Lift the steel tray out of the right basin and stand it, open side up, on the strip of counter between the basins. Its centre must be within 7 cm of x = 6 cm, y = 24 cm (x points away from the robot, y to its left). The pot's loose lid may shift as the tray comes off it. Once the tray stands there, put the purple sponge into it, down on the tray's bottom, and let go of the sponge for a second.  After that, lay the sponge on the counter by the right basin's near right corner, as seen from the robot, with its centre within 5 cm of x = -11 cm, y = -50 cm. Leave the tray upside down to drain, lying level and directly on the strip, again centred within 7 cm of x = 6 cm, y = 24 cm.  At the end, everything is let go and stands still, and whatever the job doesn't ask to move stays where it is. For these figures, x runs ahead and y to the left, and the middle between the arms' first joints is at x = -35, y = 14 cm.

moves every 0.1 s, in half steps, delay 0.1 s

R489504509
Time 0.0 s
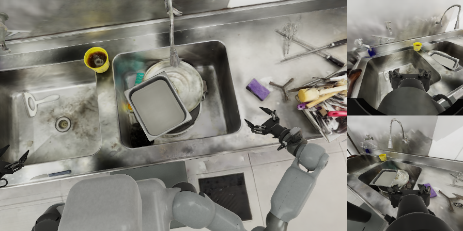C578 R584777310451558564580501560090e580751182 L334773273520558579597501475090e354742135

R480508520
R453516538500494502500e515474511
R434522555502492502500e522466522
R415538567498488500500
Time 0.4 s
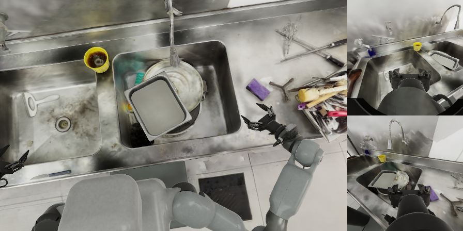C578 R579778316450557565580500561090e581749184 L334773273520558579597501475090e354742135

R402540576498488500500
R394536585500488502500
R394534585500488502500
R396540581498486502500e533474584
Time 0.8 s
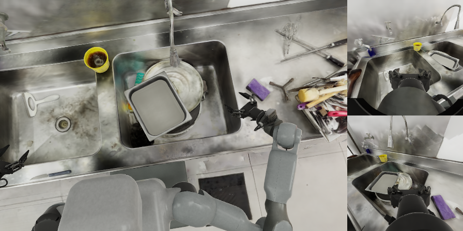C578 R562786331446557562576501565090e586747194 L334773273520558579597501475090e354742135

R392542577496486502500e534462594
R395554565488484505486
R394560557485482507486
R398568548479484508474
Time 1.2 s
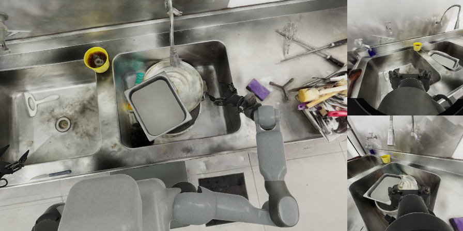C578 R542795345438557555570507571083e591740213 L334773273520558579597501475090e354742135

R399574538475484508481
R410580525470488502477
R423588514465492495486
R436592497461500489489
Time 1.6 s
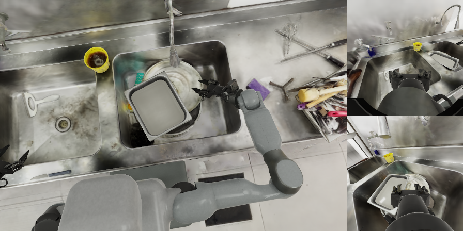C578 R524808353431560540564525573055e592724239 L334773273520558579597501475090e354742135

R447596486461508485495
R452594478461512483495
R454592472459512483500
R458578473463510485495
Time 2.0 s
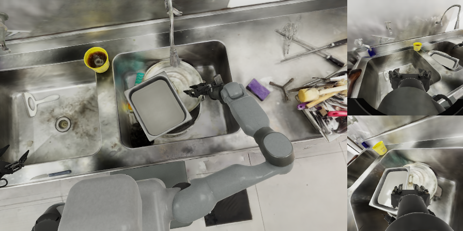C578 R514825351440575527573537558047e585715259 L334773273520558579597501475090e354742135

R464568481469510484500
R475550486477508490500
R479534490485504493500
R492518497494502496500e476486528
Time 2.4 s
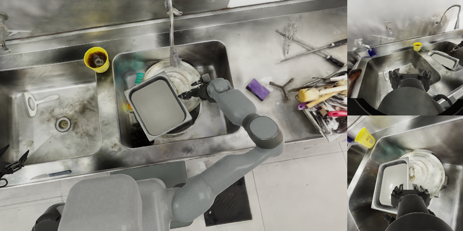C578 R509837348448584515580541544043e578713272 L334773273520558579597501475090e354742135

R494506498e483486517
hold
hold
hold
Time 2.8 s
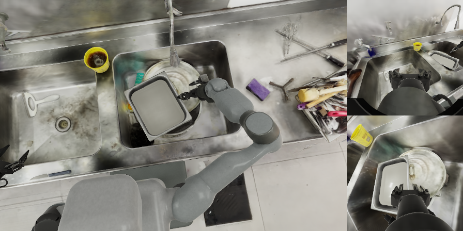C578 R508839347449585514580541543043e575712275 L334773273520558579597501475090e354742135

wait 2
R496512500
R492524501498500500500
R482546499
R472558504e458516550
R470560500496500500489e456518550
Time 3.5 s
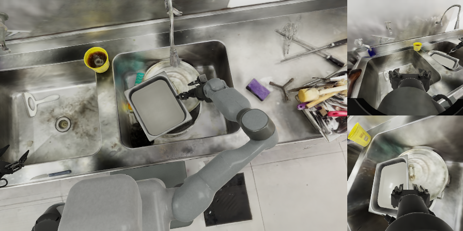C578 R505844349448584514580542543043e572714279 L334773273520558579597501475090e354742135

R472556498496498498489
R476548500498498498486
R478538502500500498491
R486526501500500500495
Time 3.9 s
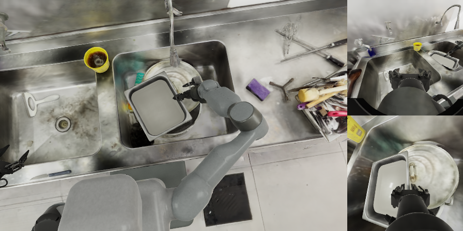C578 R500853350449585513580542542029e565717287 L334773273520558579597501475090e354742135

R490518499
R496510500500500500474
R496504500500500500474
R498500500500500500484
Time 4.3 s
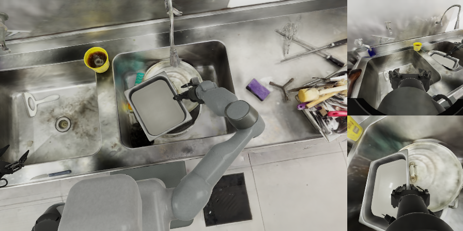C578 R499857350449585513580542542015e563719288 L334773273520558579597501475090e354742135

R496498498500500500488
R496498500500500500488
R498498498500500500488
hold
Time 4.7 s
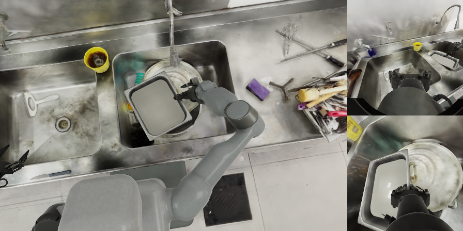C578 R499857350450585513581541542013e563719288 L334773273520558579597501475090e354742135

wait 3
R498492498
R498486498
R496470500
R494452506
R487426507504506504490
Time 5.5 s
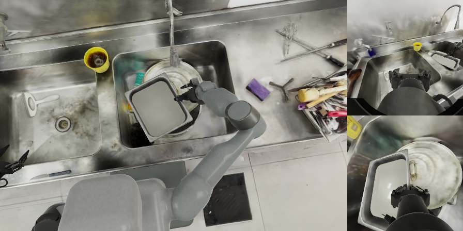C578 R500855347451586511581541542013e565717287 L334773273520558579597501475090e354742135

R480412506506512504490
R471400492506516504490
R467394483508518503490
R458392475508516505490
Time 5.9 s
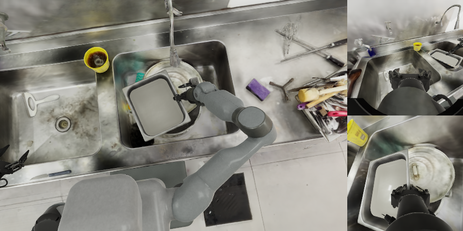C578 R498842345454587517585538535013e571711279 L334773273520558579597501475090e354742135

R451392470506514506490e535464441
R439396469504508506490e519464460
R430398474504502504490
R414414479504498504490
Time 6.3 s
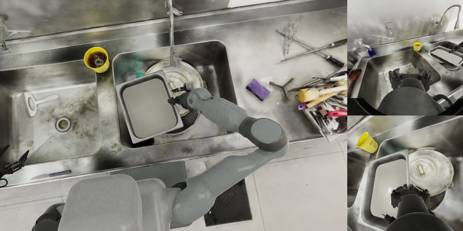C578 R490825337455587522588538528013e577704270 L334773273520558579597501475090e354742135

R400430482506496504490
R382450483506492504490
R376466480504492504490
R374482478502492502490
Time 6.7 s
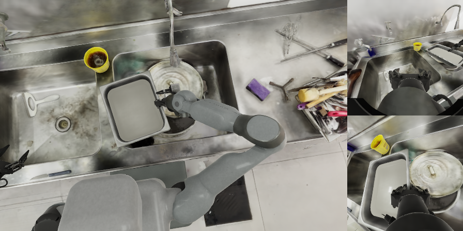C578 R472815332454586523587539530013e572699275 L334773273520558579597501475090e354742135

R374492474502492502490
R382498477502492502490
R390502481502492502490
R413506489502494502490e448526548
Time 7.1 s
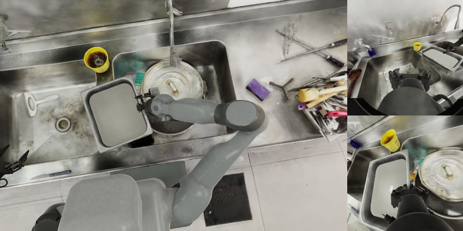C578 R451815326453586521586539533013e557696287 L334773273520558579597501475090e354742135

R430504500e463534537
R452502504
R464496507
R477492510
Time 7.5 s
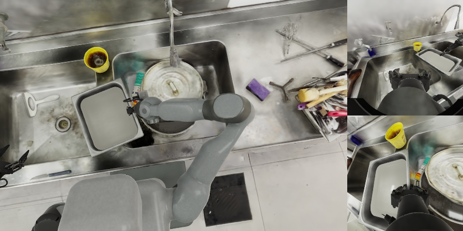C578 R440818324453586520586538534013e550700294 L334773273520558579597501475090e354742135

R483488513e502512502
R487486513e506510500
R489486513
R491486515
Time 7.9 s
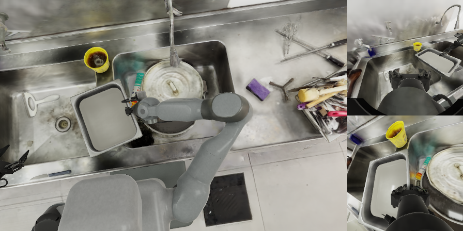C578 R439819323454586519586538535013e549702295 L334773273520558579597501475090e354742135

R491486515
R493486513
R495490508
R496494504
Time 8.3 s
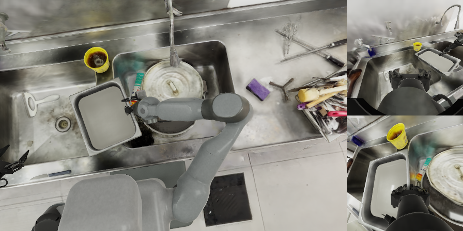C578 R438817325453586520585539535013e549702295 L334773273520558579597501475090e354742135

R498498502
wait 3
R500504500
R500506500
R500514500
R502522496e504528506
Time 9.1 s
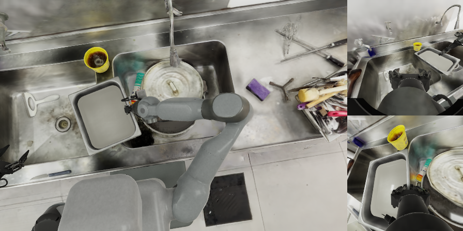C578 R438817326452585521585539535013e550702295 L334773273520558579597501475090e354742135

R502522494e506532506
R502518494
R500510496498500500532
R502506498500500498532
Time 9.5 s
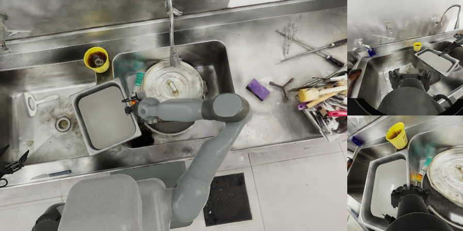C578 R437820326452585521585540535015e550706296 L334773273520558579597501475090e354742135

R504508496500500498527
R513520489498500494509
R515520487496500494500
R515520487496498494500
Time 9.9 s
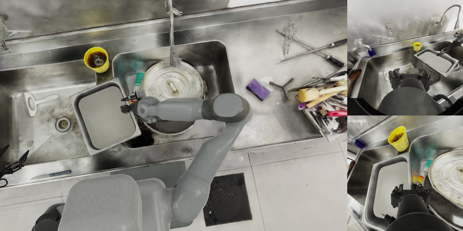C578 R436818327450584523584541535044e550706296 L334773273520558579597501475090e354742135

R509516491
R506510496
R504506498
R504504498
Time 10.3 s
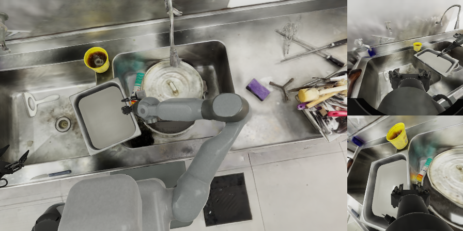C578 R437820326452585521585540535044e550706296 L334773273520558579597501475090e354742135

hold
hold
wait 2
R506490498
R512480495
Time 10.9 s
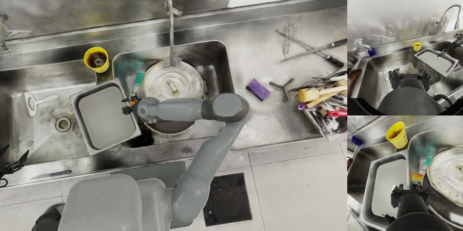C578 R438820325452585520585539535044e551706295 L334773273520558579597501475090e354742135

R523456492
R533438489
R554432498506504504500e579496439
R571436504512504505500e596508422
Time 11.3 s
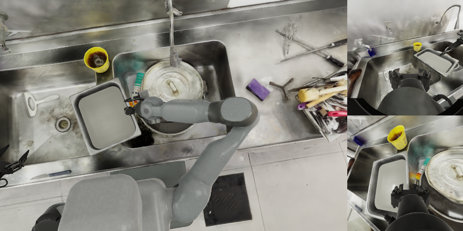C578 R443812323453586521585538536044e558703289 L334773273520558579597501475090e354742135

R592460517519504507500
R607478532523506506500
R623500538525508508500
R628506544527510510500
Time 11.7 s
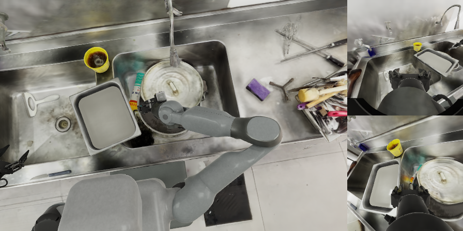C578 R461806328450580533584535541044e576708271 L334773273520558579597501475090e354742135

R636514541525510510500
R636514539525508508500
R641512537523510506517
R643512531521508506517
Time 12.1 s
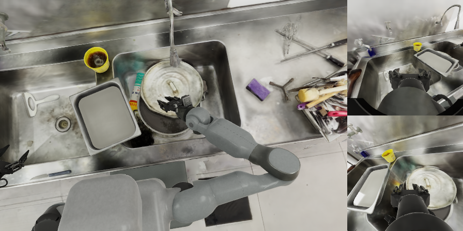C578 R486808336447570548583530546046e591722244 L334773273520558579597501475090e354742135

R645508527516506505530
R650508524514506501521
R650502524514506499525
R650504518510506499515
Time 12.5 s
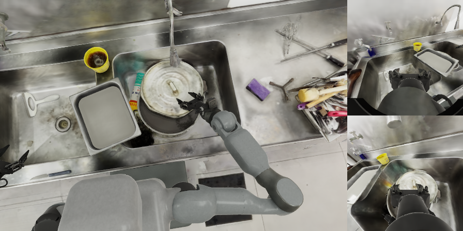C578 R512809340447563557583525550078e593733220 L334773273520558579597501475090e354742135

R648502514506504498509e496500452
R649498512504502494500e498490470
R649498510501502492500
R647496510500502494500
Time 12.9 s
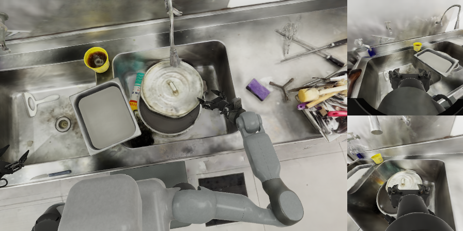C578 R536810342447562559583522551089e593735211 L334773273520558579597501475090e354742135

R647494510500502494500
R647494512501502492500
R639494513499500490500
R633494511497500488500
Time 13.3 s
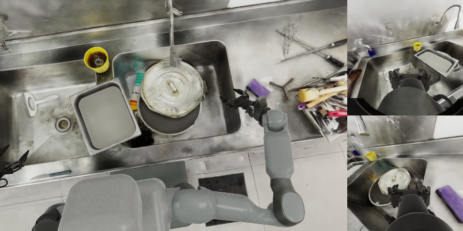C578 R568809343450565558584518552089e593733212 L334773273520558579597501475090e354742135

R623492512495498484500
R615494509494498480500
R605494510492496479500
R599494508490494477500
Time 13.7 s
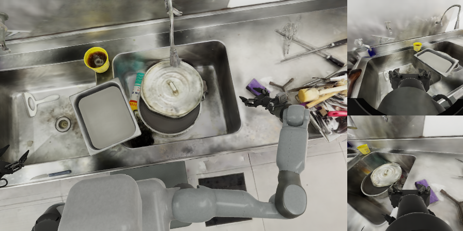C578 R592809343457573554584510553089e594730219 L334773273520558579597501475090e354742135

R587494511490494479500
R575494510492496481500
R553496508495498486500
R533494507497498492500
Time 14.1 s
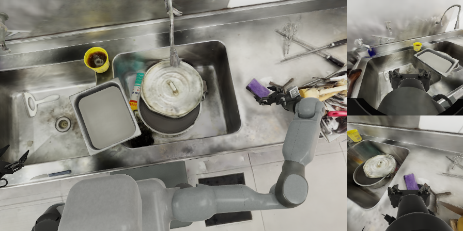C578 R609809344467582547584502555089e594728227 L334773273520558579597501475090e354742135

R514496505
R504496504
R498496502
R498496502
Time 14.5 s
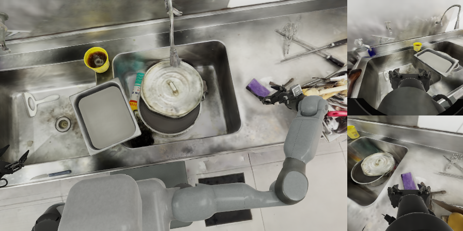C578 R612809344469583546583501555089e594727229 L334773273520558579597501475090e354742135

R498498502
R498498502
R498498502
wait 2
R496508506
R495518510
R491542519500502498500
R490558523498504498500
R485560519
